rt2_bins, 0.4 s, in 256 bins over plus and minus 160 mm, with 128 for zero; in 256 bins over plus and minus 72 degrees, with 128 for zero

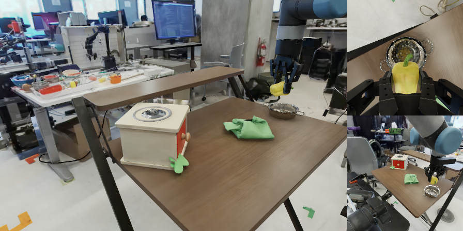R 640 -203 107, 0 0 -100, -87 50 0, 38. Camera 354 556 322, 69 -61 -39, -68 -73 -4

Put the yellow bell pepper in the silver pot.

0 122 120 92 128 128 128 255
